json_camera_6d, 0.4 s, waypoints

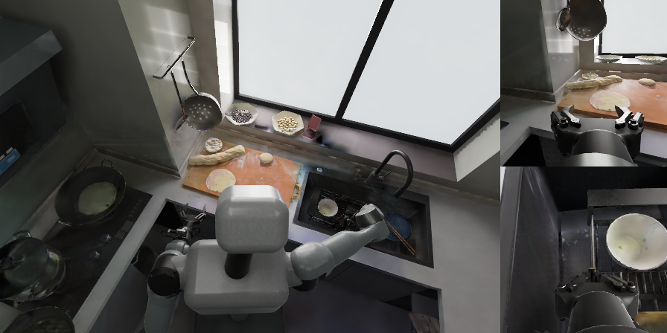R 503 362 1573, -35 41 84, 39 -75 53, 11. L -277 198 1340, 10 -61 78, 99 10 -5, 89. Camera 1377, 2 -56 -83
{"right": {"position": [0.503, 0.362, 1.573], "rotation": [-0.848, -0.520, -0.103, 0.395, -0.749, 0.532], "gripper": 0.011}, "left": {"position": [-0.277, 0.198, 1.340], "rotation": [0.044, -0.782, -0.621, 0.994, 0.098, -0.053], "gripper": 0.089}}

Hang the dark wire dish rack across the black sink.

{"right": {"position": [0.459, 0.272, 1.458], "rotation": [-0.804, -0.592, -0.058, 0.487, -0.712, 0.507], "gripper": 0.000}, "left": {"position": [-0.277, 0.198, 1.340], "rotation": [0.044, -0.782, -0.621, 0.994, 0.098, -0.053], "gripper": 0.089}}
